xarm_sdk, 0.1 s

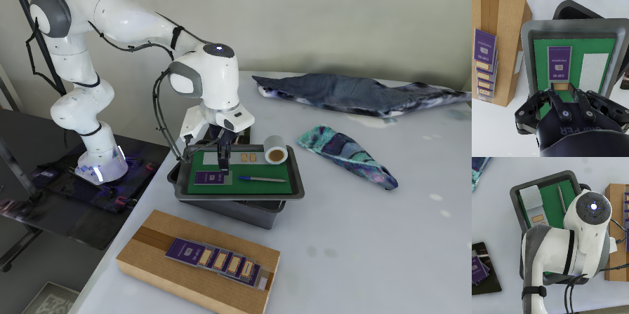R 579 -100 168, 2 -2 -100, -30 95 -2, 39. Camera 805 -671 714, -25 73 -64, 95 32 0
arm.set_servo_cartesian([578.7, -99.6, 168.1, -178.6, 0.7, -162.3])
arm.set_gripper_position(376)

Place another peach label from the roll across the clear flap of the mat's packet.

arm.set_servo_cartesian([584.7, -98.8, 156.2, -180.1, 0.1, -161.2])
arm.set_gripper_position(195)
